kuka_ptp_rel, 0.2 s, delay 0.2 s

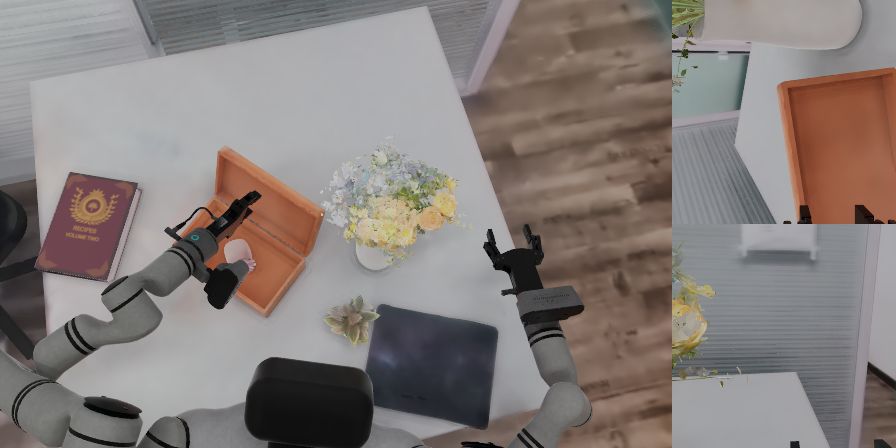R joints -9 122 -54 -104 -104 -59 118, 426 -335 211, 94 23 -25, 24 -97 2, 64. L joints -13 -81 113 123 153 47 -113, 434 157 198, 76 -37 -54, -40 39 -83, 42. Camera 32 -36 1234, 35 2 -94, 11 -99 2

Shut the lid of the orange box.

L: PTP_REL {A1 1.30, A2 -1.10, A3 0.12, A4 -2.86, A5 -0.53, A6 -5.48, A7 0.65}
L: GRIP(29.7)
